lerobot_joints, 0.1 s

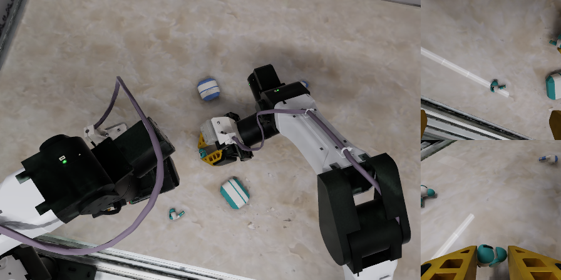R joints 30 140 99 -54 -64 -94, 304 41 38, -47 76 -45, 85 52 -1, 22. L joints -42 81 68 -70 0 -73, 198 134 150, 10 -7 -99, 54 -84 11, 91. Camera 151 -7 779, 24 6 -97, 21 -98 -1
{"right_j1.pos": 29.7, "right_j2.pos": 139.6, "right_j3.pos": 99.5, "right_j4.pos": -54.0, "right_j5.pos": -63.7, "right_j6.pos": -93.6, "right_grip.pos": 23, "left_j1.pos": -42.0, "left_j2.pos": 81.2, "left_j3.pos": 68.3, "left_j4.pos": -70.3, "left_j5.pos": -0.3, "left_j6.pos": -73.1, "left_grip.pos": 98}

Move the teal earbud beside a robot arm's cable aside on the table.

{"right_j1.pos": 29.1, "right_j2.pos": 140.7, "right_j3.pos": 98.8, "right_j4.pos": -52.1, "right_j5.pos": -66.4, "right_j6.pos": -94.0, "right_grip.pos": 20, "left_j1.pos": -42.0, "left_j2.pos": 81.2, "left_j3.pos": 68.3, "left_j4.pos": -70.3, "left_j5.pos": -0.3, "left_j6.pos": -73.1, "left_grip.pos": 98}
